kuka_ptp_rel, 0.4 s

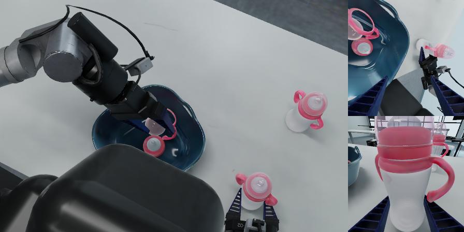R joints 22 -46 43 -107 115 35 45, 278 -191 68, 94 29 -19, 31 -95 6, 60. L joints -33 62 -25 -121 96 71 34, 289 72 213, -1 -67 -74, 14 -74 66, 81. Camera 90 -62 1037, 28 14 -95, 44 -90 0

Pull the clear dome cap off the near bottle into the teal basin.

R: PTP_REL {A1 8.27, A2 4.75, A3 -10.90, A4 -10.92, A5 -13.44, A6 -18.24, A7 -28.04}
R: GRIP(19.5)
L: GRIP(80.2)
